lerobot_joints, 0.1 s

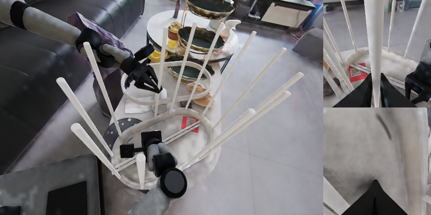R joints -22 -3 -29 -65 -75 -59 -54, 445 144 16, -7 55 -83, 9 84 54, 0. L joints -10 85 -20 -119 63 -3 -27, 495 236 218, 65 -69 -33, -73 -68 0, 11. Camera 382 -58 565, 25 52 -82, 95 -28 11
{"right_j1.pos": -22.5, "right_j2.pos": -3.2, "right_j3.pos": -28.6, "right_j4.pos": -65.4, "right_j5.pos": -75.2, "right_j6.pos": -58.7, "right_j7.pos": -53.9, "right_grip.pos": 0, "left_j1.pos": -10.3, "left_j2.pos": 85.1, "left_j3.pos": -19.9, "left_j4.pos": -119.1, "left_j5.pos": 62.5, "left_j6.pos": -3.4, "left_j7.pos": -27.2, "left_grip.pos": 12}

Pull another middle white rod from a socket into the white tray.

{"right_j1.pos": -22.6, "right_j2.pos": -3.3, "right_j3.pos": -28.7, "right_j4.pos": -64.5, "right_j5.pos": -75.5, "right_j6.pos": -58.9, "right_j7.pos": -54.1, "right_grip.pos": 0, "left_j1.pos": -10.4, "left_j2.pos": 85.3, "left_j3.pos": -20.0, "left_j4.pos": -119.7, "left_j5.pos": 62.2, "left_j6.pos": -3.4, "left_j7.pos": -26.6, "left_grip.pos": 7}
